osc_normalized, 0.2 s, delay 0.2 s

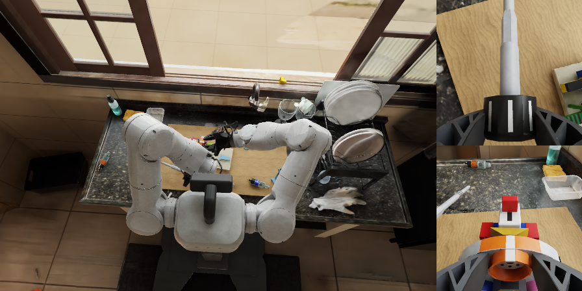R 389 60 153, 11 86 -50, 99 -13 0, 34. L 249 126 108, 21 30 -93, 93 -36 9, 40. Camera -178 -25 1209, 47 2 -88, 6 -100 1

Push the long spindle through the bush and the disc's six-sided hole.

[0.000, 0.000, 0.000, 0.000, 0.000, 0.000, 1.00, 0.008, 0.014, 0.017, -0.028, -0.010, 0.042, 1.00]
